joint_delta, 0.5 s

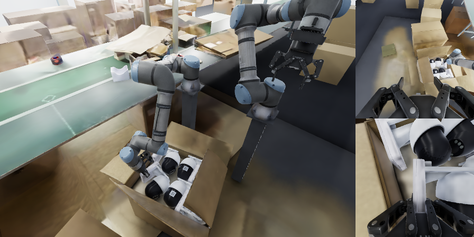R joints -75 -163 -78 -44 98 -155, 625 -209 -325, -29 8 -96, 21 98 1, 25. L joints -45 -53 -111 -85 71 41, 373 335 417, 47 0 -88, 1 -100 1, 88. Camera 1049 344 756, -61 -43 -66, -57 82 0

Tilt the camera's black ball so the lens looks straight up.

R500662413426501500475
